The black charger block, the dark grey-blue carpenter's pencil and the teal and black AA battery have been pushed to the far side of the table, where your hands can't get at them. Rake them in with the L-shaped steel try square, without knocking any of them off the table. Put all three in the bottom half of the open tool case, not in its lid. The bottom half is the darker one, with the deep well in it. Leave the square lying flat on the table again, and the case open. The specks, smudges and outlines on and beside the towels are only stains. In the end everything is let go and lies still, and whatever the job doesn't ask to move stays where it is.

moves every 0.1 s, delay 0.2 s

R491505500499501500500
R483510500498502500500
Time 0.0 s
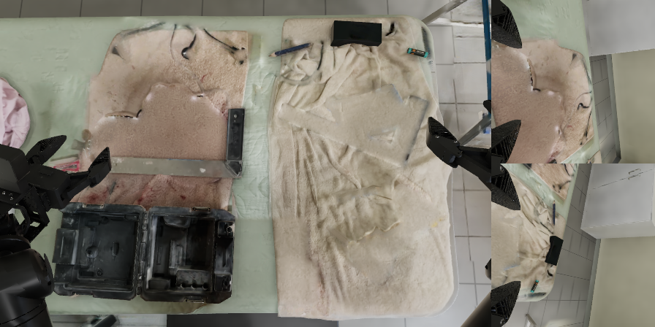C580 R580641299478557579596500527093e565636183 L413679299524560576596498471092e425637171

R473514499497501500500
R470516499497502500500e492502495
R467517499497502500495e491502495
R467517498496501499495
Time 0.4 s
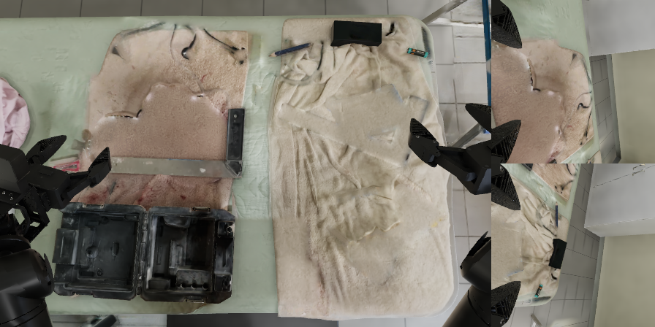C580 R572646299482560578597500522093e561637183 L413679299524560576596498471092e425637171

R467517499496502500494
R467516500497502500500
R467517500497502500500
R467519499496502500500e495500499
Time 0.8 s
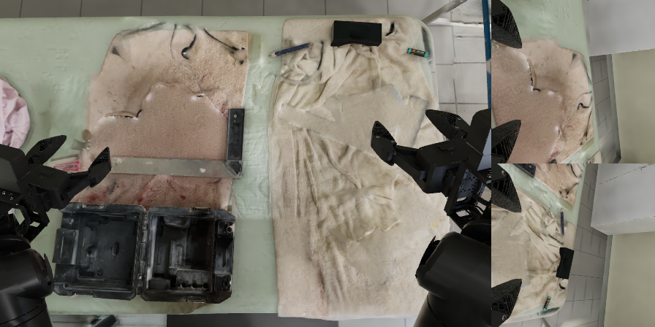C580 R559653299485564575598500519087e555637182 L413679299524560576596498471092e425637171

R467518498496502500500
R469517499497502500500
R469516499497502500495
R470518498496502500495
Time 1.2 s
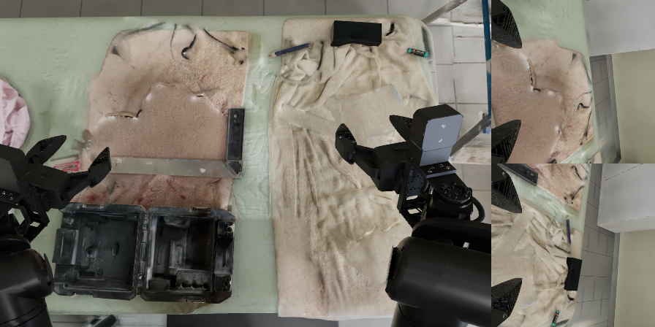C580 R546660300489568573599501515086e552637182 L413679299524560576596498471092e425637171

R469517499496502500494
R470516500496502499500
R470516500496502500500
R469516501497502500500
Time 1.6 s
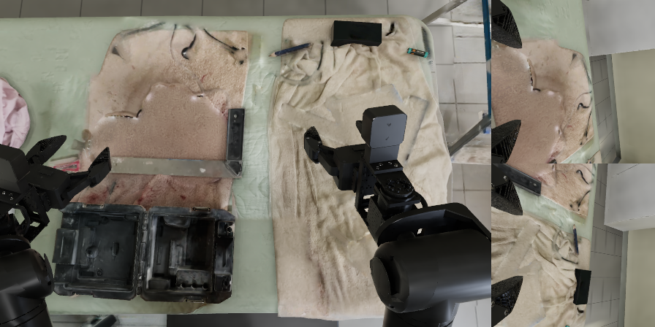C580 R534668299492572569599501511080e552637183 L413679299524560576596498471092e425637171

R470518500497502500500
R469518499496502500500
R470518499496502499494
R469517501497502499494
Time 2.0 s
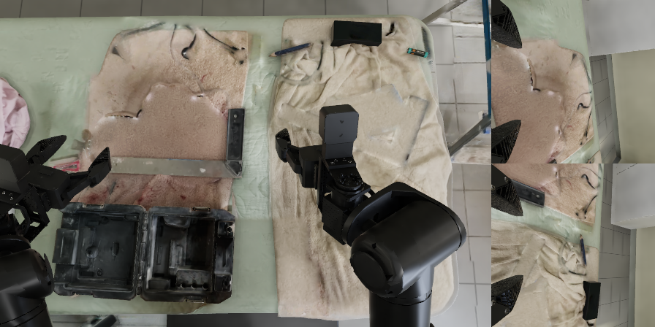C580 R522675299495575566600501506080e551637186 L413679299524560576596498471092e425637171

R468517499496502500494
R468517499496502500500
R469517500497502499500
R469518499496501499500
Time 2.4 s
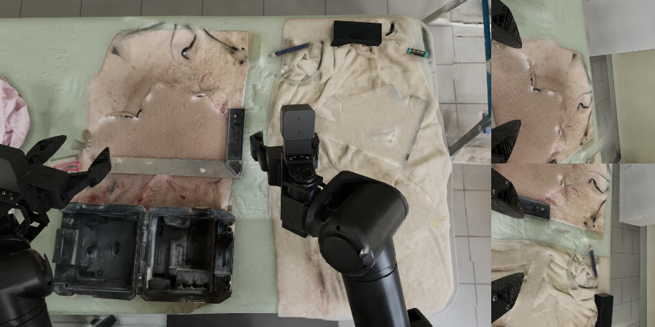C580 R510681300498578562600501502073e550635192 L413679299524560576596498471092e425637171

R469517499496501499500
R472515501497502499500
R481510500
R485508500498500499494
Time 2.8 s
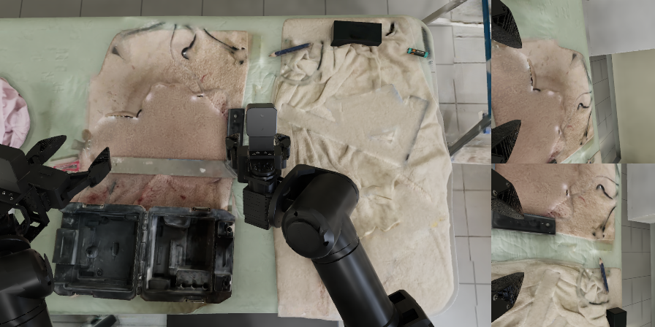C580 R498688300500581558600501498073e548634198 L413679299524560576596498471092e425637171

R485508500498501500494e501494516
R485507500499501500495
R490507501
R492504500499500499500e502495512
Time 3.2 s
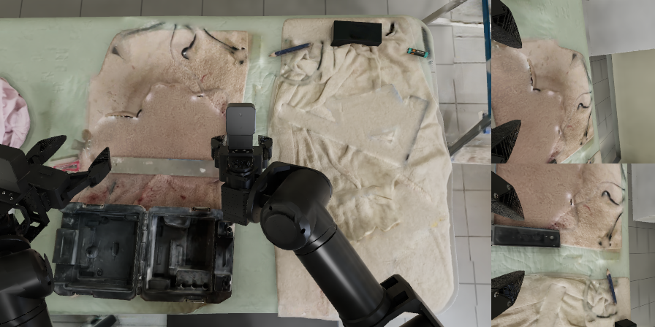C580 R492692300501583556600501497068e548631204 L413679299524560576596498471092e425637171

R494503500e504494513
R496503502500501499500
R495504500
R494503500e502495511
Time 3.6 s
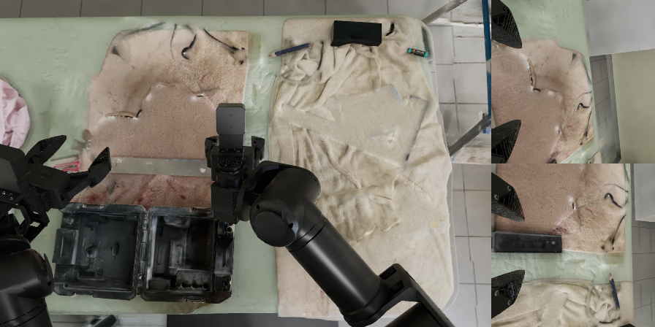C580 R489694300502583555600500496067e548630207 L413679299524560576596498471092e425637171

R495502501499500500500e505493514
R497502502
R498501502
hold
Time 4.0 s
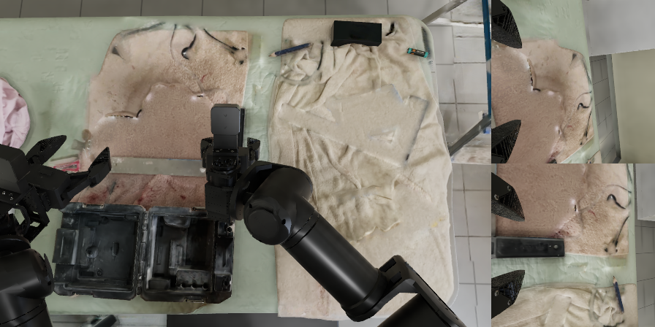C580 R487695300502584554600500495067e549629210 L413679299524560576596498471092e425637171

Re503497506
Re503497506
R501500501
hold
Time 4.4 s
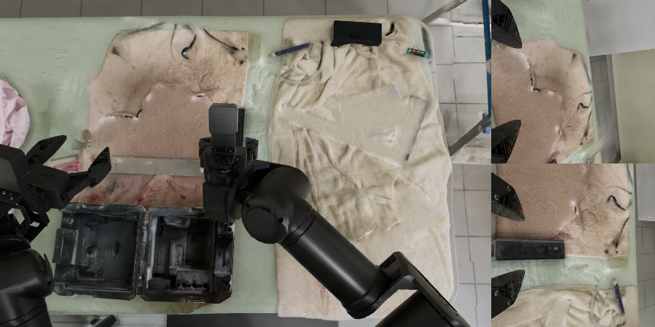C580 R486695300502584555600500496067e549628211 L413679299524560576596498471092e425637171

hold
hold
hold
hold
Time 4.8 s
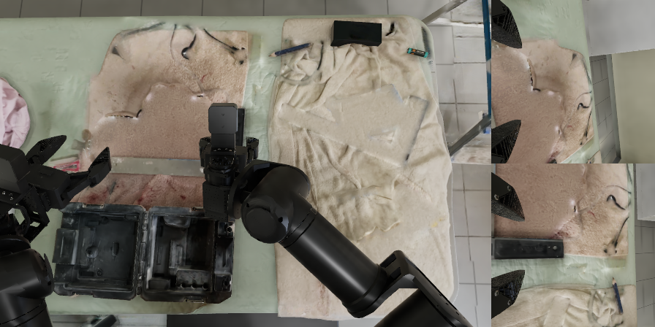C580 R486695300502584554600500496067e549628211 L413679299524560576596498471092e425637171

hold
R502510498500501500495
R504520496500501500495
R504527493499500499494
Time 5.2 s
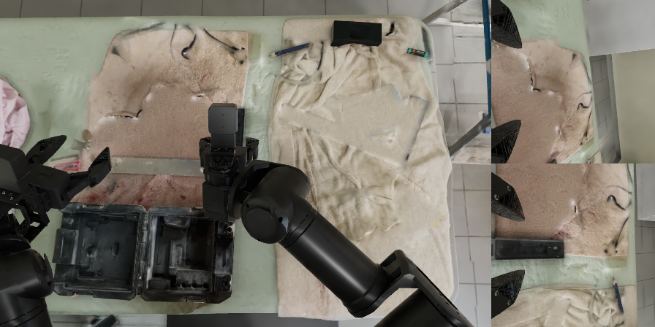C580 R486696300502583555600501495066e549628211 L413679299524560576596498471092e425637171

R503528493e502499502
R500524496e501498505
R501521499
R500519500
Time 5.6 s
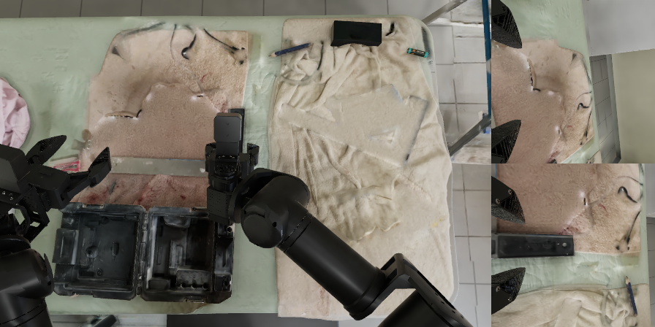C580 R487706298503584554600500494061e549628211 L413679299524560576596498471092e425637171

R498517499
R498510499
R499503500500500500460e502497506
R498499501501500501460e503497506
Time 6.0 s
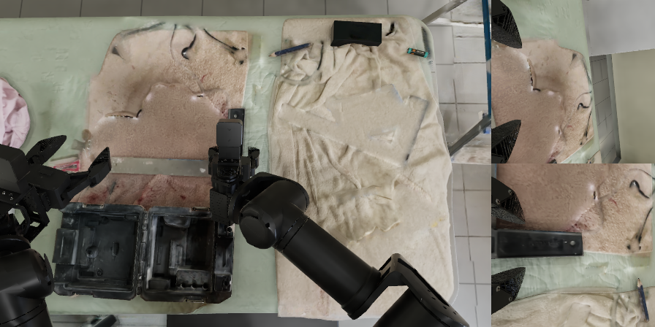C580 R488713298504584554600499494061e548627212 L413679299524560576596498471092e425637171

R500499502501500499460
R500500500500500500461
R500500500500500500460
R500500500500500500460
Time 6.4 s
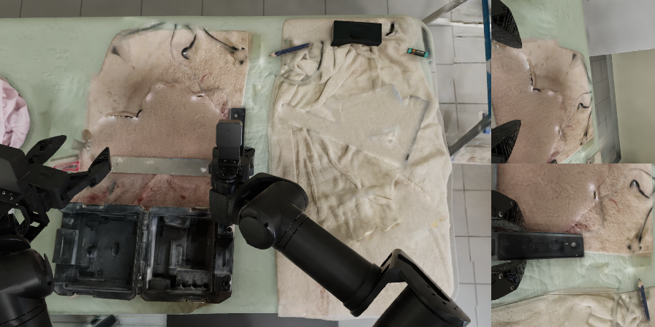C580 R488713298504584554600500494040e548627213 L413679299524560576596498471092e425637171

R499493499
R499485499
R498482501
R498483502
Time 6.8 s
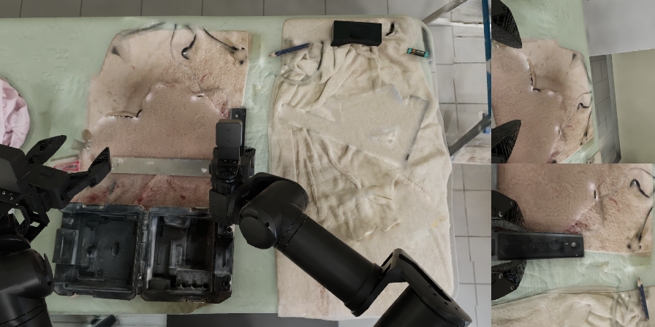C580 R488711298504584554600499494040e549627213 L413679299524560576596498471092e425637171

R498490502
R498495502e504497505
R499498501e504497505
R500497503
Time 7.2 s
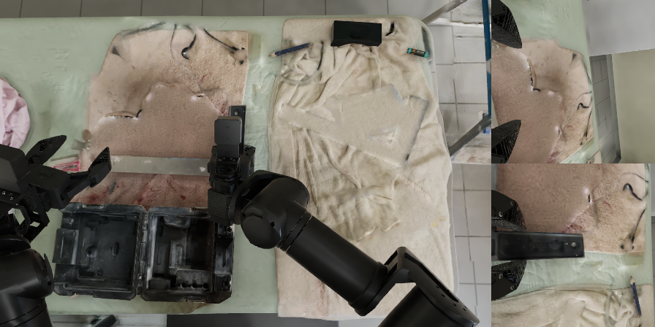C580 R487707298503584554600500494040e551627213 L413679299524560576596498471092e425637171

R499497502
R499498502
R498498501
R498498501
hold
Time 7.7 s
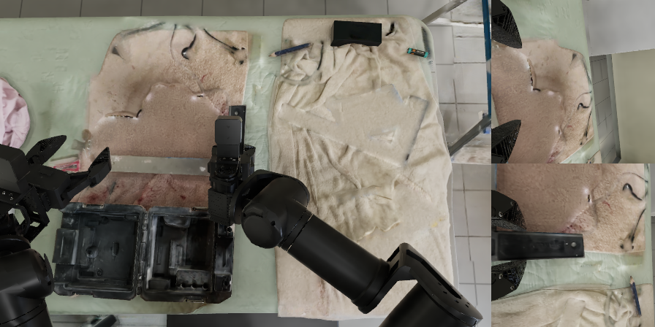C580 R488707298504584554600499494040e551626214 L413679299524560576596498471092e425637171

hold
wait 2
R509495499500498500490
R518491498500497500490
R530488498500496500490
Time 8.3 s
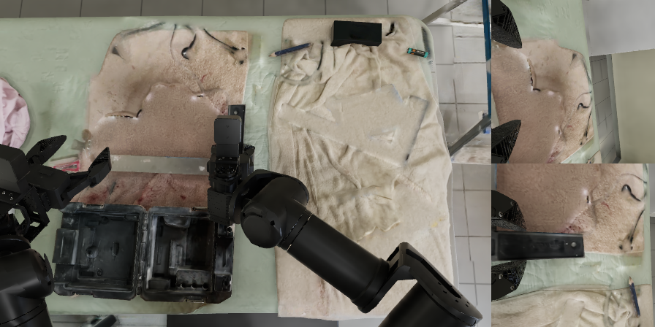C580 R488705298502584554600500496040e554626214 L413679299524560576596498471092e425637171

R531487495500495500490
R532485496500495500490
R531485495500495500490
R532485496500494500490
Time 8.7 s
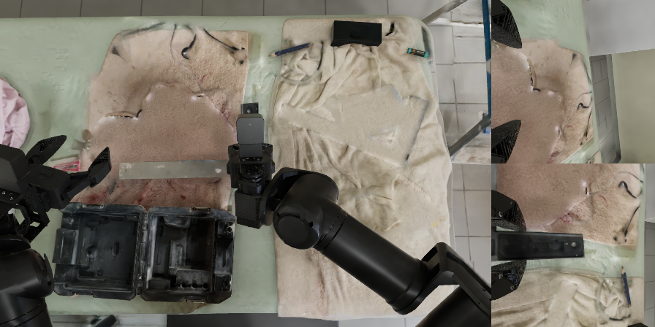C580 R500700296499584554600500503040e568625213 L413679299524560576596498471092e425637171

R532486494500494500490
R533487494500493500490
R533490493500492500490
R534492493500490500490
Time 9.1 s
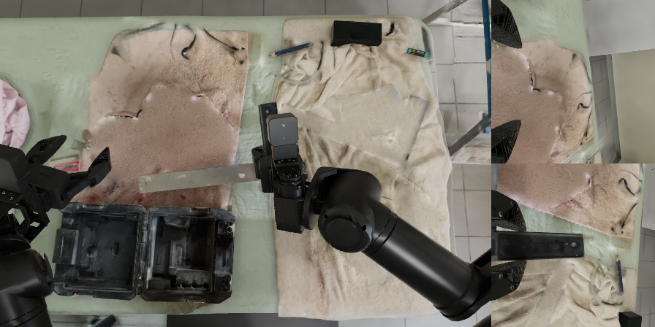C580 R512693294493584554599500512040e583620210 L413679299524560576596498471092e425637171

R534493492500489500490
R536495491500488499490
R536497491501487499490
R536500490501487499490e531479484
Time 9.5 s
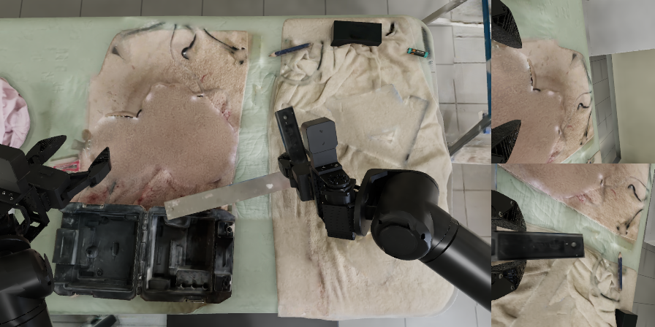C580 R525691289484584552596501529040e598613206 L413679299524560576596498471092e425637171

R535502488500486499490e528479483
R535503486499486500490
R536503486500486499490
R536504486500485499490
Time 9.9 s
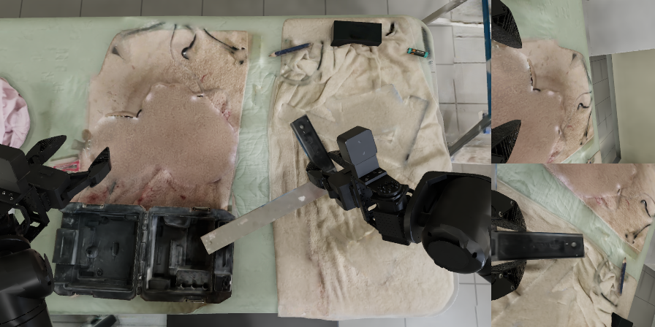C580 R538691285473584548587501549040e610603200 L413679299524560576596498471092e425637171

R535504485500485499490
R536504485500486498490
R535505483499485499490
R532507480499484499490
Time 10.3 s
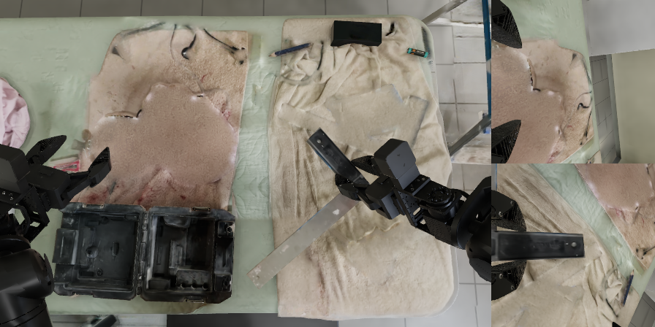C580 R551691278463583541574500567040e618593195 L413679299524560576596498471092e425637171

R534508478500484498490
R528511472499483499490
R526513469499484498490
R521514466499484498490
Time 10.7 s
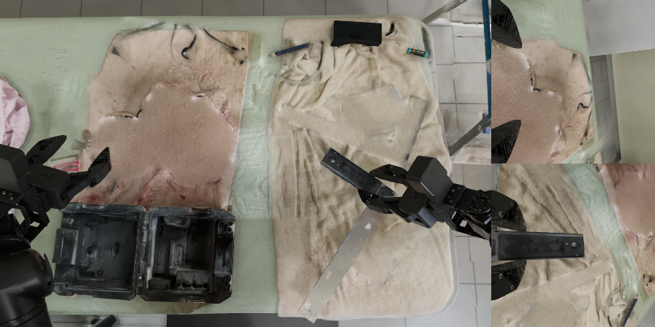C580 R561693270453583530554500584040e622586190 L413679299524560576596498471092e425637171

R517514465498484499490
R514515464498485499490
R512515464499485499490
R510515463499485499490
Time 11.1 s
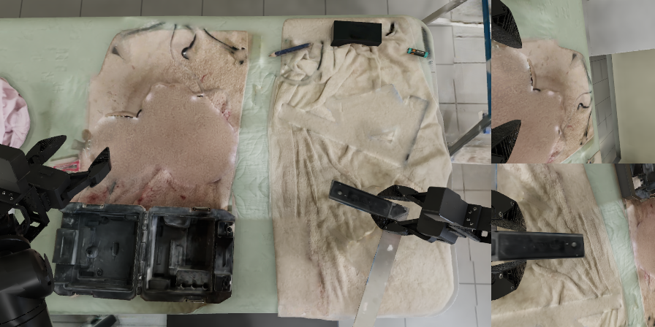C580 R565697257448583518532499595040e624584187 L413679299524560576596498471092e425637171

R510514466499486498490
R509510477498492498490
R508512484498495499490
R506514487500495500490
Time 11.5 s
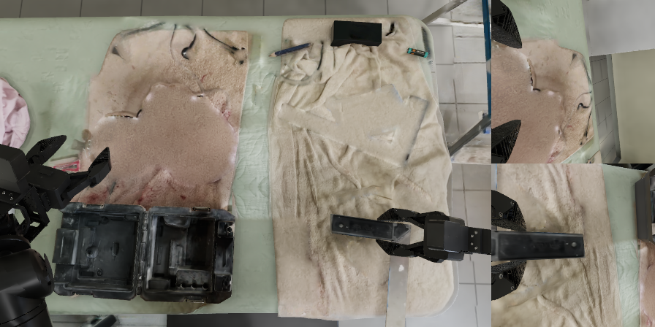C580 R567701245446584508513500599040e624584185 L413679299524560576596498471092e425637171

R505516486499495499490
R505513488499496499490
R504508492e498507496
R505509495e498507496
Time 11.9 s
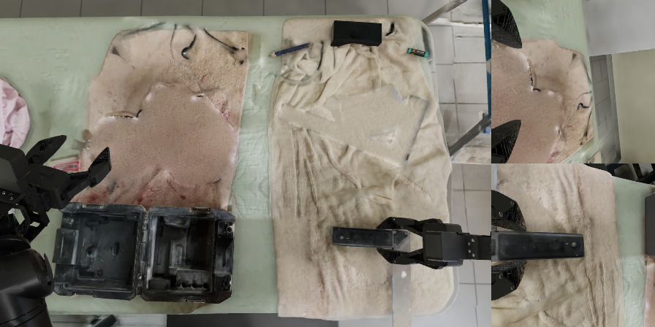C580 R567706241445583504506499600040e623586185 L413679299524560576596498471092e425637171

R503509497
R503508498
R503508498
R504509497
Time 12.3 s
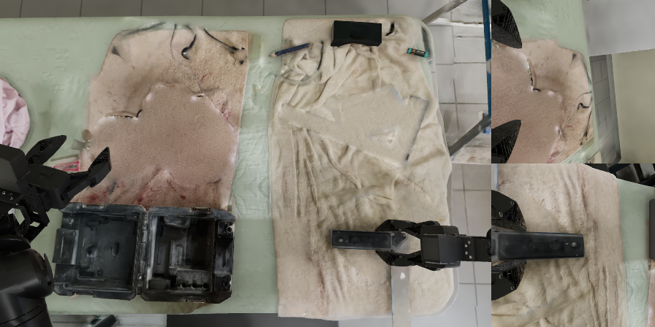C580 R568708240445584504505499600040e622589185 L413679299524560576596498471092e425637171

R503509497
R503506497
R503503497499500499521
R504503497499500499520
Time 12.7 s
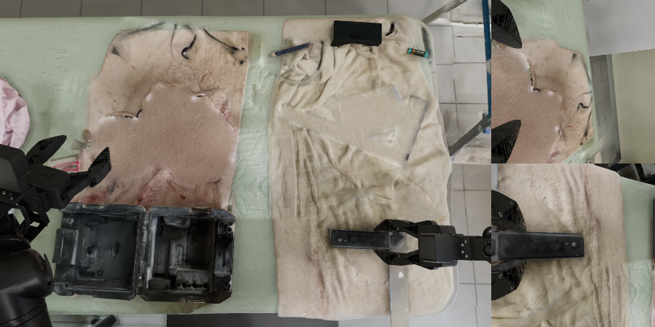C580 R568711240445584503505499600040e621591185 L413679299524560576596498471092e425637171

R503502497499500499518
R503502498499500499508
R503502498
R503502499
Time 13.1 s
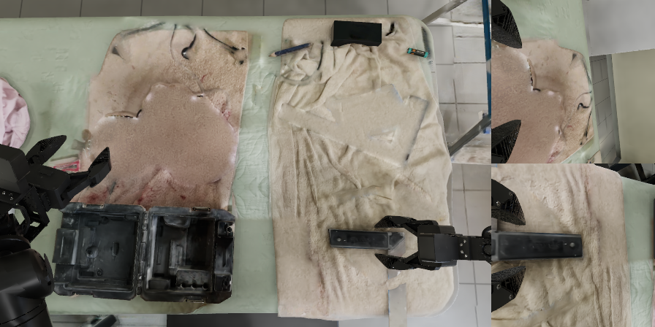C580 R568711240445584503505500600059e621591185 L413679299524560576596498471092e425637171

R503501499
hold
hold
hold
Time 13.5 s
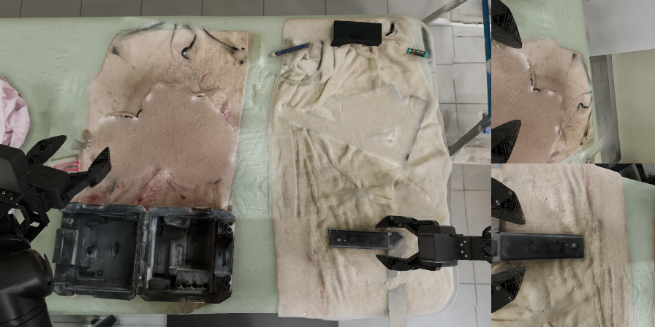C580 R569711239446584503505500600059e622589185 L413679299524560576596498471092e425637171

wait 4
R500490500
R500481500
R500476496502505502500
R500477490504510504500
R503488480504514504500
R502497476504516505500
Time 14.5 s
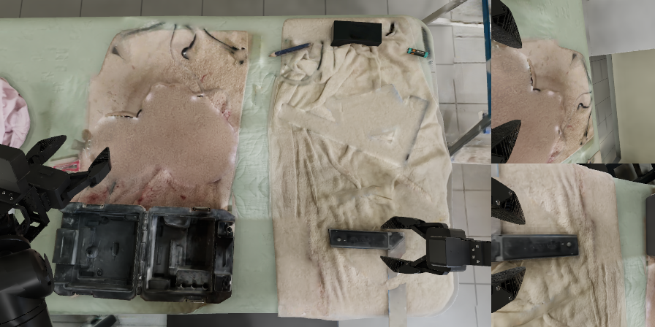C580 R569703238445583510513497599059e624583182 L413679299524560576596498471092e425637171

R502501473503516505500
R504503473503516505500
R503503474503516505500
R505504474503516504500
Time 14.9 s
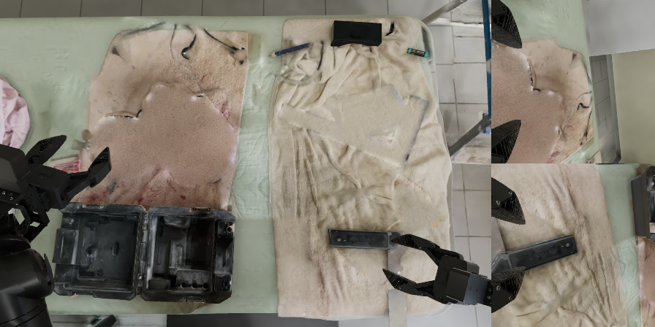C580 R570701231444577530537491592059e626576177 L413679299524560576596498471092e425637171

R506504475503516504500
R506505474503516505500
R505505475503517505500
R505505474503517504500
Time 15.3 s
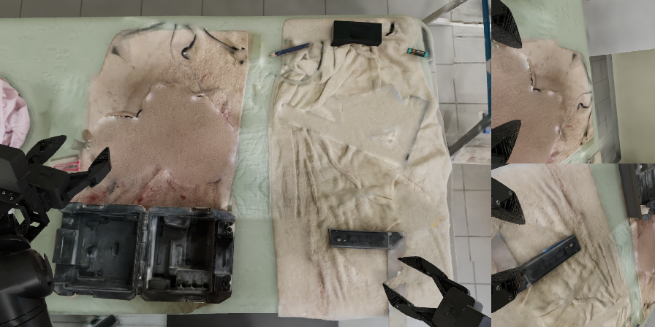C580 R572702223448570549559488580059e626577174 L413679299524560576596498471092e425637171

R504504475503516505500
R504505474503516505500
R505505475504516504500
R504504474504516505500
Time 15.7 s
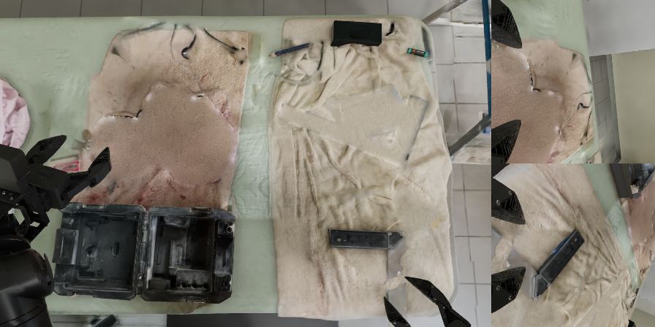C580 R574702214458563565578488562059e624584169 L413679299524560576596498471092e425637171

R504505475503516505505
R504505475503516504505
R504504476504516504500
R504504476504516505500
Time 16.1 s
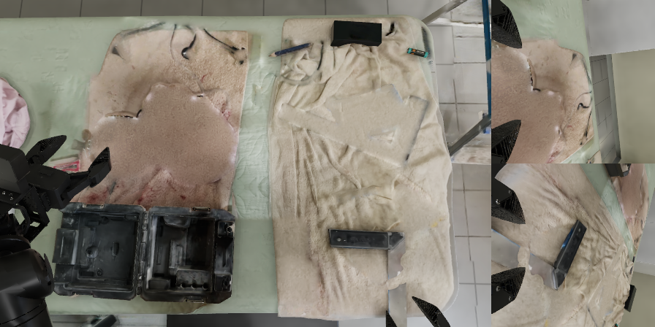C580 R576703205471555578591490540063e619595162 L413679299524560576596498471092e425637171

R505504477504517505500e477525469
R504504479504516504500e476521470
R504503485502510502500
R504502489502508501500
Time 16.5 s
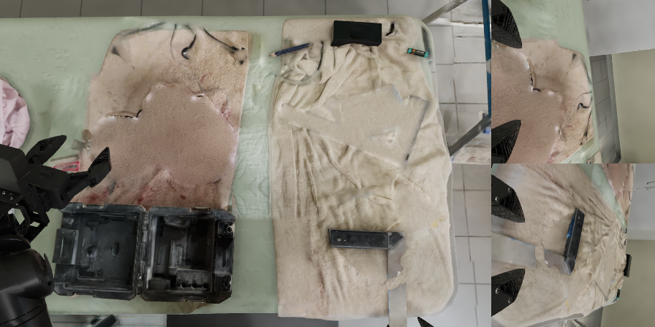C580 R577704197487548587598495517064e611604153 L413679299524560576596498471092e425637171

R505501491503509502500
R500502489502508503500
R503502491501507501500
R502501494501505500500
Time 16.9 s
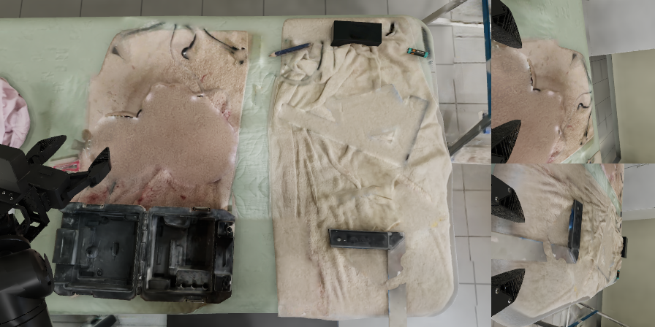C580 R578704193496545589600498506064e605609147 L413679299524560576596498471092e425637171

R501500495501504501500
R502500495501505502500
R503501494501505501500
R503502494502505501500e486505486
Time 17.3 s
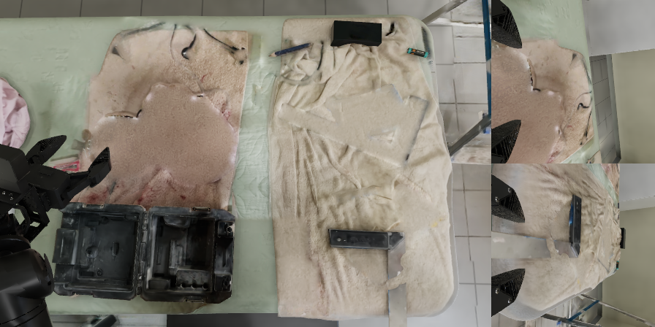C580 R579704190501544590600499499064e600611144 L413679299524560576596498471092e425637171

R501501496501503501500e490503489
R502501497
R502500501
hold
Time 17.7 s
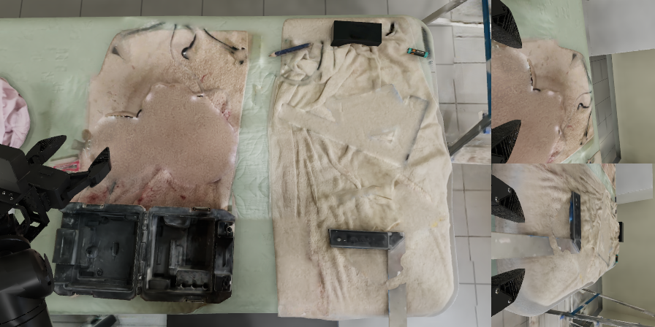C580 R579705188504543590600500496064e597613141 L413679299524560576596498471092e425637171

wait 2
R500509501500501500495
R499519501500501500495
R496523501501500500495
R497522500
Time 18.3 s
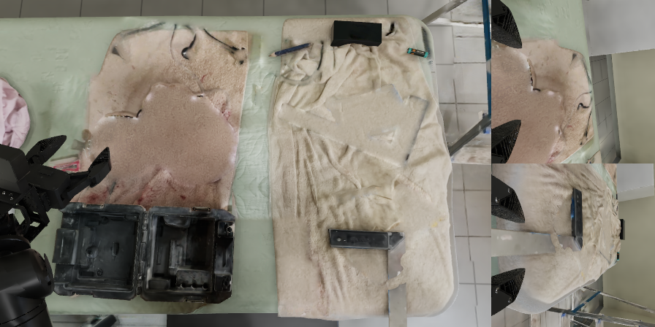C580 R579708188505543590600501494061e592616140 L413679299524560576596498471092e425637171

R497520500e462516491
R498518499
R503509497499501499460
R503502497499501499460
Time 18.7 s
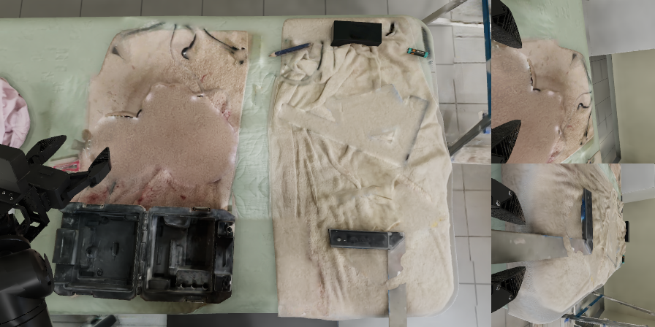C580 R578717189503542591600501496058e579623139 L413679299524560576596498471092e425637171

R503500500500500499460
R499500500500500500460
R499500500500500500460
R500500500500500500460
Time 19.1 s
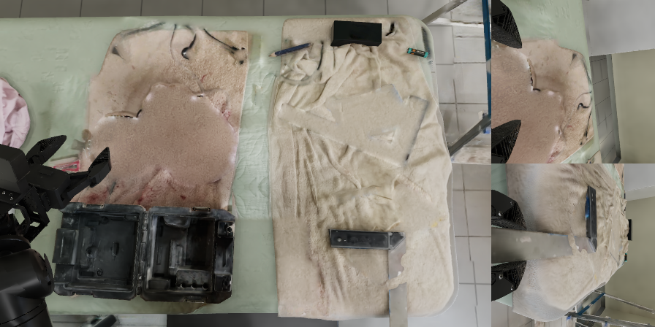C580 R579717189505543590600500494041e575624138 L413679299524560576596498471092e425637171

R500493500503500500490
R499486500506500500490
R504482499506502499490
R509481499506503498490
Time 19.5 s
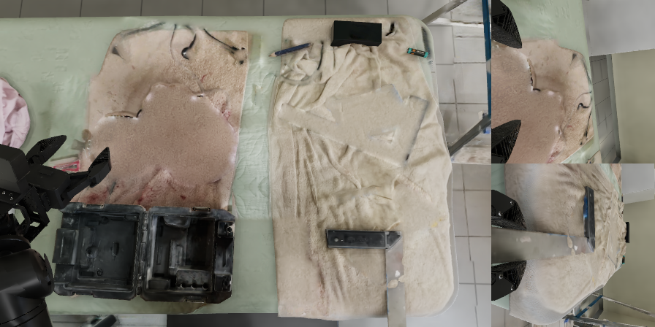C580 R576715189502539592600501497041e574623136 L413679299524560576596498471092e425637171

R507477504505502499490
R504473505504502500490
R507474506504500499490
R503480505
